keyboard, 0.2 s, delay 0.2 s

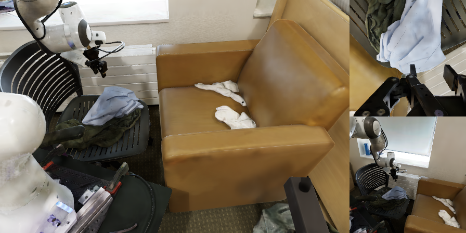R -366 703 896, 8 99 9, -85 2 53, 47. Camera 642, 0 75 66, 100 1 0

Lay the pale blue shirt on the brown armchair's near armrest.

> d4 f27 w4 x5
